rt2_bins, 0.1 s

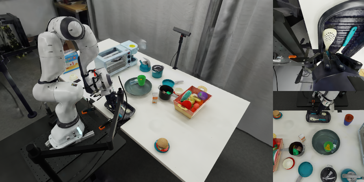R 314 -62 26, -5 -44 -90, 100 -6 -3, 11. Camera -199 -748 977, 55 51 -66, 68 -73 0

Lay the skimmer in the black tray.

0 128 128 128 128 128 128 255
